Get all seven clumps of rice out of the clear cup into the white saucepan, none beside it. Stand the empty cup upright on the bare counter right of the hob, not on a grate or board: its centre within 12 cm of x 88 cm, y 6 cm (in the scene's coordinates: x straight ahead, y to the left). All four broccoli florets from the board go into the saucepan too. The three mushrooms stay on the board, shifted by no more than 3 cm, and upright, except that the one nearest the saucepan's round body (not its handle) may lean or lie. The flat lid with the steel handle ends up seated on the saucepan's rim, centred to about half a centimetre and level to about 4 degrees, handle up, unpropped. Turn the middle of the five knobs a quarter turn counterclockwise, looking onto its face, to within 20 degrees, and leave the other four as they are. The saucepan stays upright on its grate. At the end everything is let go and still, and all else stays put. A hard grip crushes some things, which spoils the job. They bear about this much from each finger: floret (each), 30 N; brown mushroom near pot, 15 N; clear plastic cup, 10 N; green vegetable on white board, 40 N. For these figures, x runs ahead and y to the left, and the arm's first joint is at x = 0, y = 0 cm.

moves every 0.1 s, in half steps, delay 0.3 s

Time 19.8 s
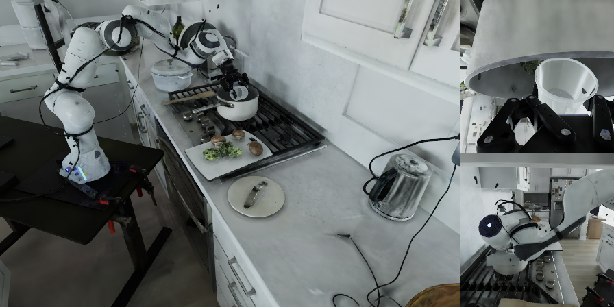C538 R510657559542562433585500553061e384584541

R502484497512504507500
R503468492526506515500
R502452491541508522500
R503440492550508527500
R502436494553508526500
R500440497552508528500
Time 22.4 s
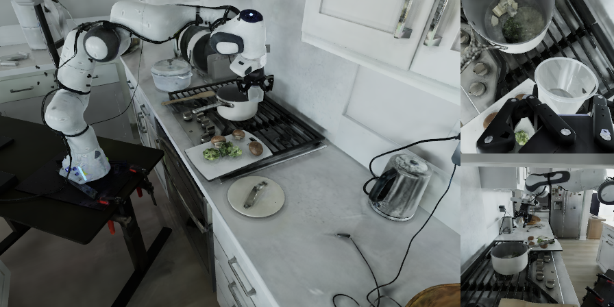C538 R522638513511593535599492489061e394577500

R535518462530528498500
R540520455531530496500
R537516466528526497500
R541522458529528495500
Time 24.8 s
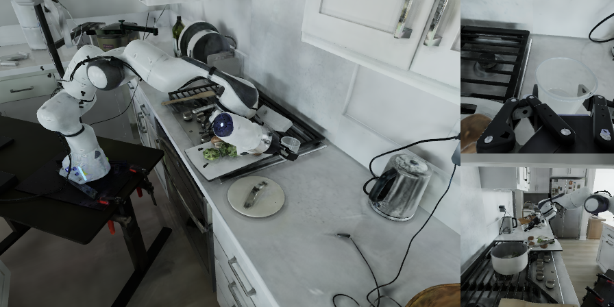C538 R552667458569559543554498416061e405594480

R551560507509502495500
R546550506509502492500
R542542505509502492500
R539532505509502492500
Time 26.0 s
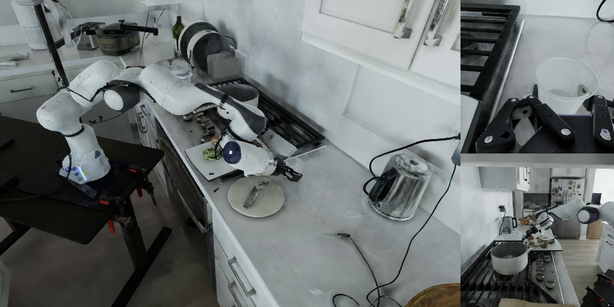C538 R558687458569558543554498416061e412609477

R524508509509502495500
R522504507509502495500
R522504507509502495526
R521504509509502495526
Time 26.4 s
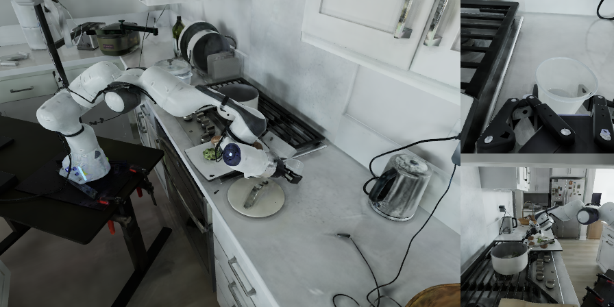C538 R558689458569558542553498415061e413610477

R521502509509502495525
R522502507509502495516
R519500505508502496507
R514498501505500497500
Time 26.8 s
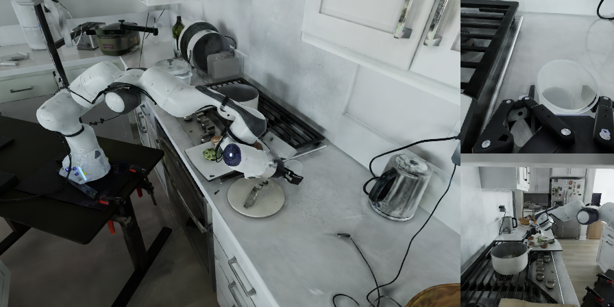C538 R558690458570558542553498415076e413611477

R509496502
R503494502
R499494504
R496496505
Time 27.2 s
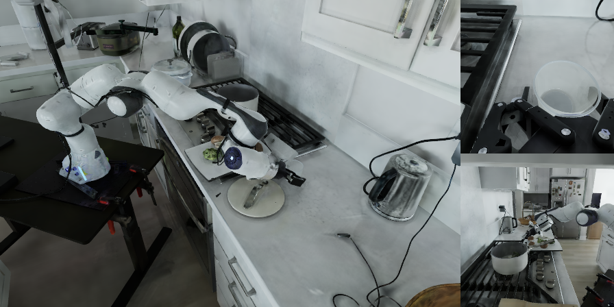C538 R561690459571555543552500415087e414614477

R496498505
R495500503
R496500502
R496500499
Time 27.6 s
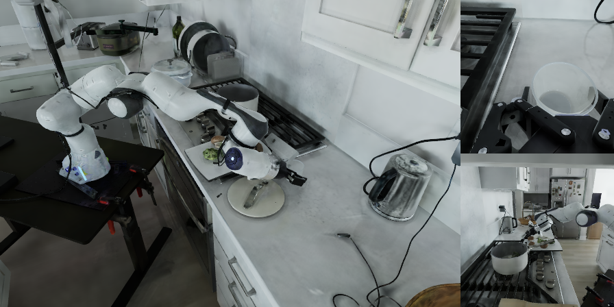C538 R561690459572555544552499415087e414615476

R496500499
hold
hold
hold
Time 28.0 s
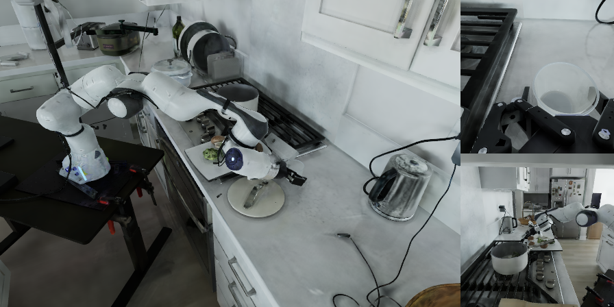C538 R561690459571554544553500415087e413614476

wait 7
R485488493
R474478487
R464466482
R455458480
R443446478
R435440479
R421424484
R412410489
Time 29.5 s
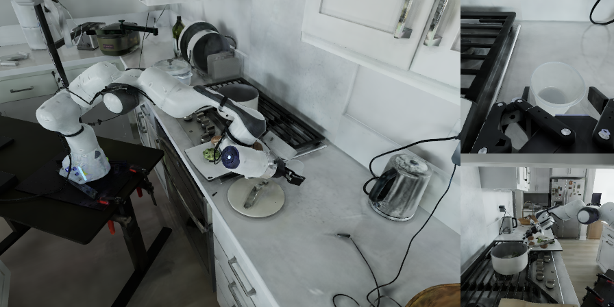C538 R558685455571555544552501414087e411609475

R408408501491484498500
R406410510484472498500
R412432518477462497500
R424450522471456498500
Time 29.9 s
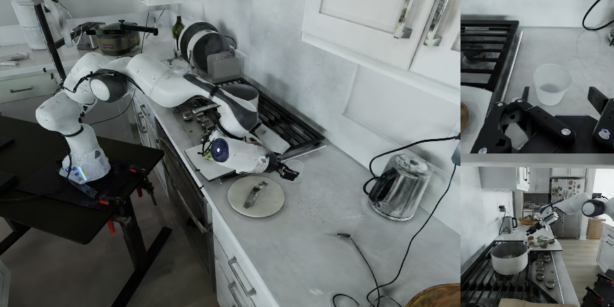C538 R550674451571555544552501415087e405598475

R439470523470452496500
R450482524467452497500
R460486522467450494481
R465486521467450494481
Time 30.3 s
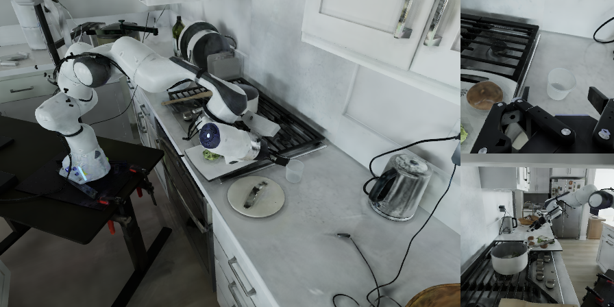C538 R539662453564558551566493425087e398587475

R470484519467450494483
R475480516467450494492
R477480513467448494500
R480482512466448491500
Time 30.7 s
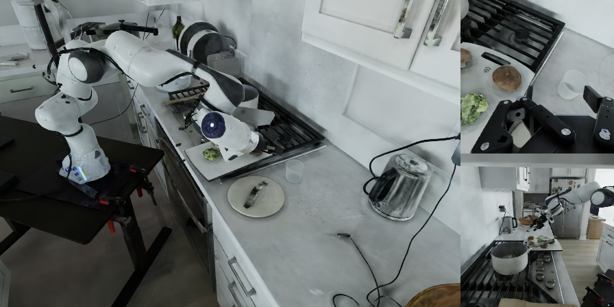C538 R531660457552565556581483444072e396584476

R482486514466448491500
R482490514466448491500
R482492514465448493500
R482494514465448493500
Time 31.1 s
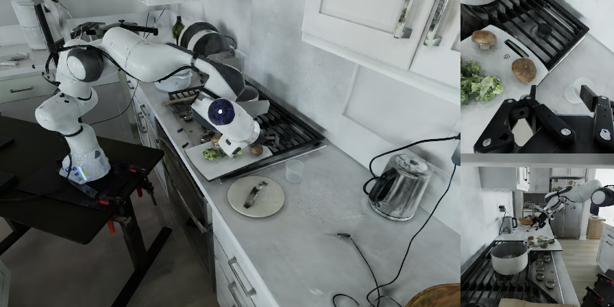C538 R526657459539572558592476468068e395583476

R482494514467448494500
R482496514468448492500
R481498511468448492500
R481500511466448491500
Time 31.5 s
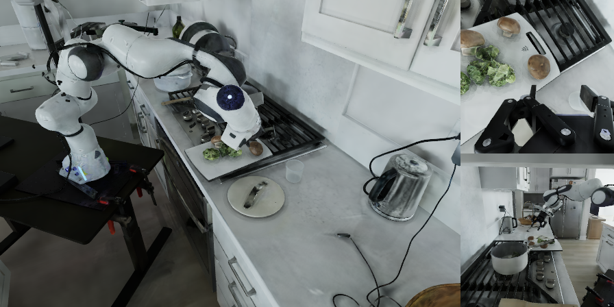C538 R521656462527579555596471495068e395583477

R479500511466448491500
R477500513466446491500
R476502514467446494500
R474506513467446494500
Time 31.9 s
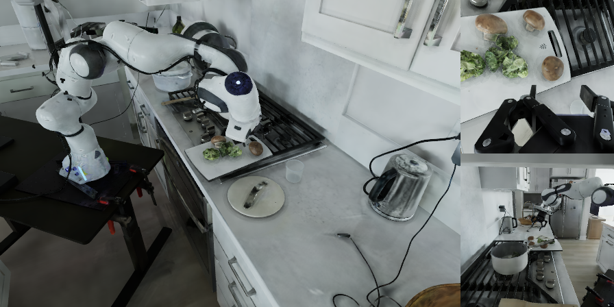C538 R516656465516586548593470522068e395582479

R473508515468446492500
R470510515468446492500
R468510515468446492500
R469510514468446492500
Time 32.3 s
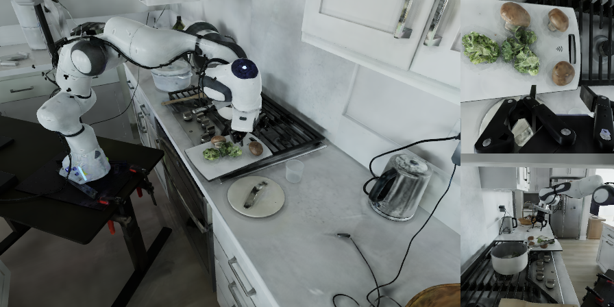C538 R512656467507592538584474547068e395580483

R473510515467446490500
R476510514467446490500
R485506509476460489500
R488506509477462490500
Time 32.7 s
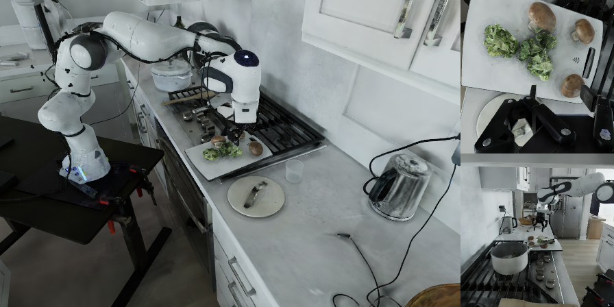C538 R507658470499597526570482570068e392577486

R491504505480464490500
R491504505479464491500
R498502506483470492500
R498502509485472490500
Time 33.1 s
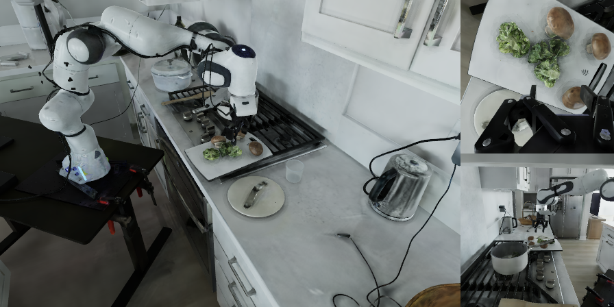C538 R502659472497599514554490584068e389574490

R501502508483470489500
R499502507482468491500
R501502508485470490500
R507498508489478491500
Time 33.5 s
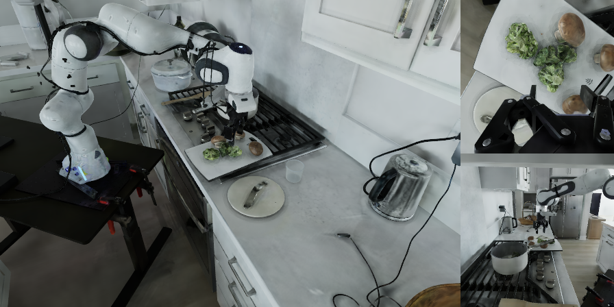C538 R500660473496600508545495589068e387572492

R511498506492484491500
R513496503493486492500
R516496502495488491500
R519496502495488491500
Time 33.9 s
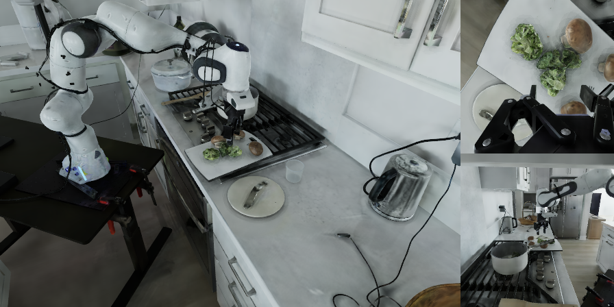C538 R498661473496600503538499593068e384570493

R519496502495490491500
R515496504495492493500
R509498505498494496500
R505498504
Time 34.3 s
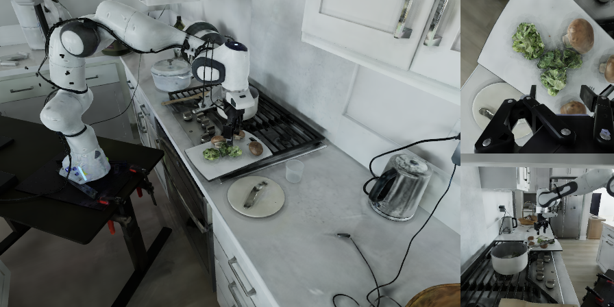C538 R498661473498600502535499594068e384570493

hold
hold
hold
R498524499
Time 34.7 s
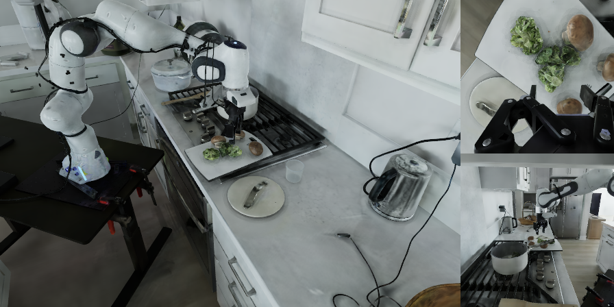C538 R500660474500600500532500595068e383569493

R494548501
R494566501
R497570500
R502564501
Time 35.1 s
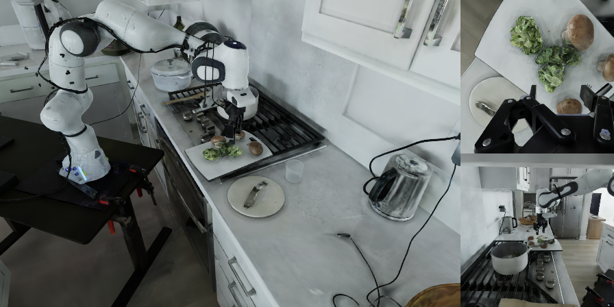C538 R500662474500600500532500595068e383569493

R506544499
R508538499
R508532499
R511532499
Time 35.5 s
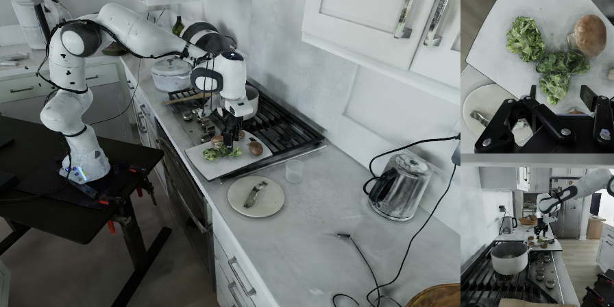C538 R498670474500600500532500595068e384570493

R511532499
R511528499
R511528499
R511528499
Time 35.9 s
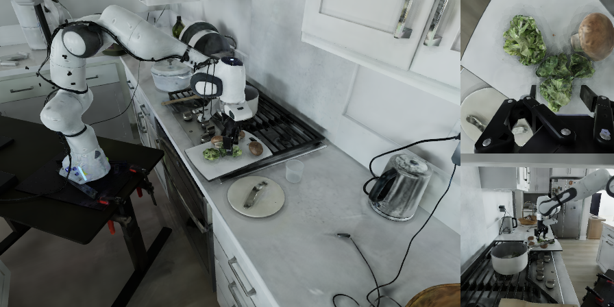C538 R498674474500600500532500595068e385570493

R511528499
R511524499
R511518499
R511514499
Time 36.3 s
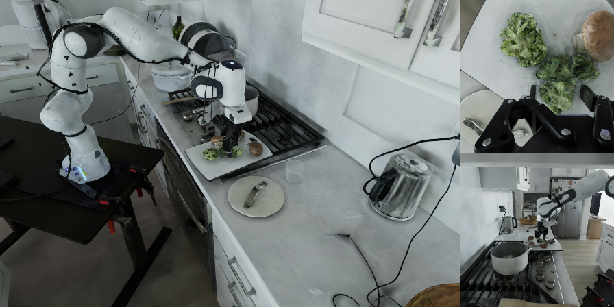C538 R498677474500600500532500595068e386571493

R511510499
R510508500
R510506500
R510502500
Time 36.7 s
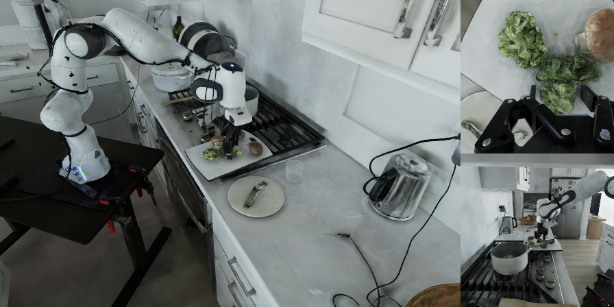C538 R498678474500600500532500595068e386571493

R510498500
R507498501
R503498502
hold
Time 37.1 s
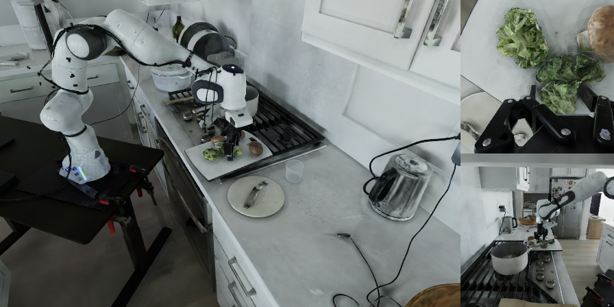C538 R498679474500600500532500595068e387572493

R498498503
R498498503
R498500503
R496500502
